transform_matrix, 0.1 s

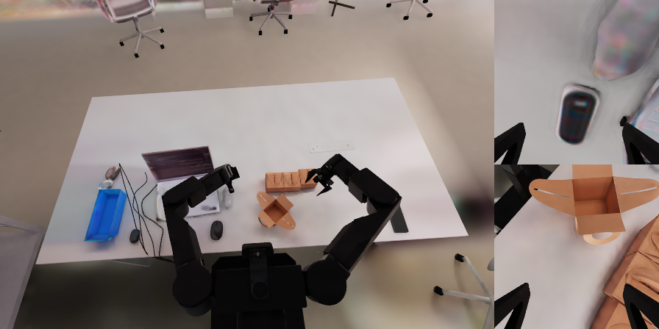R 418 -316 206, -35 55 -76, 84 54 0, 82. L 553 115 85, 18 -12 -98, -28 95 -17, 84. Camera 11 21 1311, 45 -1 -89, -6 -100 -2
right matrix: -0.408 0.842 -0.353 0.418 0.641 0.539 0.546 -0.316 0.650 -0.004 -0.760 0.206; gripper: 0.082
left matrix: -0.943 -0.276 0.184 0.553 -0.300 0.946 -0.120 0.115 -0.141 -0.169 -0.976 0.085; gripper: 0.084

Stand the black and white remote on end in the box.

right matrix: -0.408 0.842 -0.353 0.418 0.640 0.540 0.546 -0.316 0.651 -0.003 -0.759 0.206; gripper: 0.084
left matrix: -0.958 -0.195 0.211 0.565 -0.212 0.975 -0.060 0.108 -0.194 -0.102 -0.976 0.085; gripper: 0.083
